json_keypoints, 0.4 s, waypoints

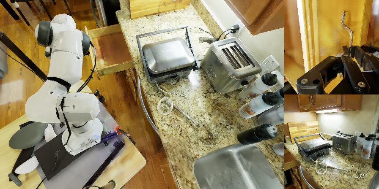R 293 590 -125, 69 -26 -68, -64 23 -74, 14. Camera 90 -339 871, 27 33 -90, 77 -64 0
{"arm": {"points": [210.8, 621.3, -44.0, 304.1, 585.7, -112.5, 282.6, 593.5, -137.5]}}

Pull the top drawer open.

{"arm": {"points": [202.3, 626.5, -43.6, 290.7, 589.6, -116.7, 278.3, 594.7, -131.5]}}
